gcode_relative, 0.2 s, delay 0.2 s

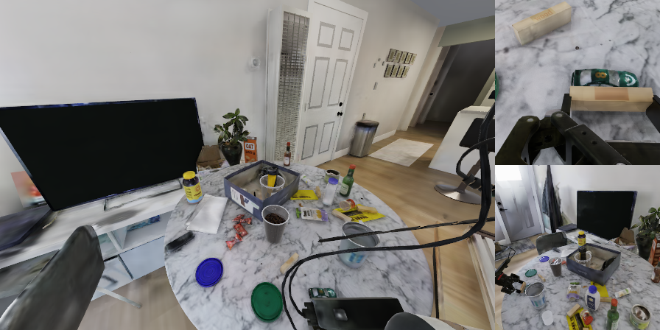R 335 257 18, 54 -55 -64, -70 -71 2, 75. Camera 330 533 530, 65 -61 -44, -69 -72 -3

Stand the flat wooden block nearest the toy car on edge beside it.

G91 G1 X0.0 Y0.0 Z0.0 A0.0 B0.0 C0.0 S34.2
